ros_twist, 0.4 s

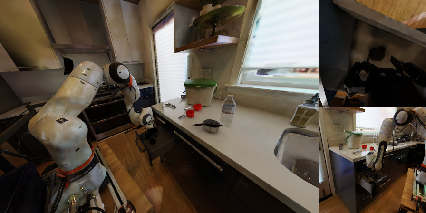R 491 80 -278, -3 -11 -99, 100 7 -4, 79. Camera 73 -478 380, 64 65 -41, 68 -73 -9

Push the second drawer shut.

twist: {linear: {x: -0.062, y: 0.107, z: 0.204}, angular: {x: -0.55, y: -0.13, z: 0.54}}
gripper: {position: 0.019}
